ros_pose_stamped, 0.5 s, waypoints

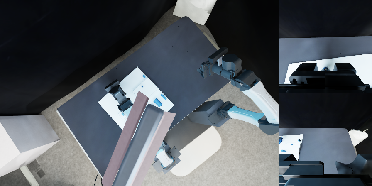R 332 -255 231, 74 -2 -67, -2 -100 0, 74. L 565 229 30, 70 -2 -72, -4 -100 -1, 12. Camera 355 200 1075, 10 -8 -99, -62 -78 0
right_pose: {position: {x: 0.3322, y: -0.2555, z: 0.2313}, orientation: {x: 0.915, y: -0.011, z: 0.404, w: 0.006}}
right_gripper: {position: 0.0740}
left_pose: {position: {x: 0.5655, y: 0.2292, z: 0.0304}, orientation: {x: 0.926, y: -0.023, z: 0.376, w: 0.003}}
left_gripper: {position: 0.0122}

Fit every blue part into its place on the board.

right_pose: {position: {x: 0.3322, y: -0.2554, z: 0.2312}, orientation: {x: 0.915, y: -0.011, z: 0.403, w: 0.006}}
left_pose: {position: {x: 0.5669, y: 0.2292, z: 0.0295}, orientation: {x: 0.928, y: -0.023, z: 0.371, w: 0.003}}
left_gripper: {position: 0.0000}
